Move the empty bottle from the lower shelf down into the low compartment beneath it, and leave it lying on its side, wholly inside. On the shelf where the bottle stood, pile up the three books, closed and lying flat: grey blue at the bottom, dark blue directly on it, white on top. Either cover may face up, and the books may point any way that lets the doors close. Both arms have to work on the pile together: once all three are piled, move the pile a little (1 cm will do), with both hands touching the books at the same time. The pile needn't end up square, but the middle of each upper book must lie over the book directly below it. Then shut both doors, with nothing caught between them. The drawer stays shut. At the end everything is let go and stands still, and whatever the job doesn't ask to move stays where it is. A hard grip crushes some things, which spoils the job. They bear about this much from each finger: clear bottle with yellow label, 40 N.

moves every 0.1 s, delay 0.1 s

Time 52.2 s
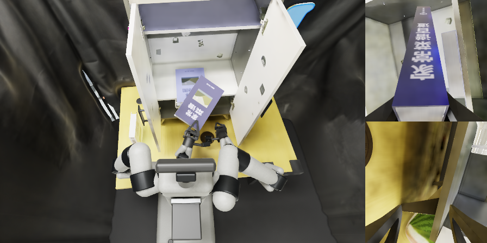C561 R552800403482545587480411542056e598731301 L513737381531476592482594530034e423742320

L506477518498492491490
L504477523496491491490
L501481521496491492490e523515500
L497479518496493492490e519513497
L495483521492493492490
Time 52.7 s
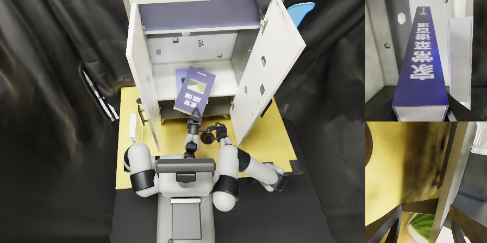C561 R552800403482545587480411542056e598731301 L513730395512484598489598517034e434747323

L494485516495494493490
L494482513497495493490
L492483514495496493490
L491488515496496494490
L496490508500498496490
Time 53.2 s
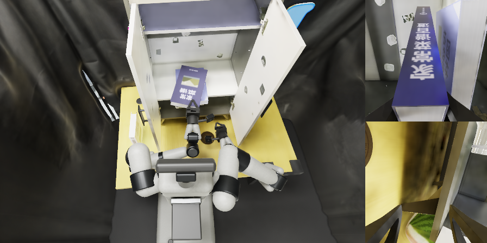C561 R552800403482545587480411542056e598731301 L508728405500501600498600499034e439750325

L501499503502499498490
L501504503503499499490
L502506501505499500490
L501500499505499500490
L501496499505499499490
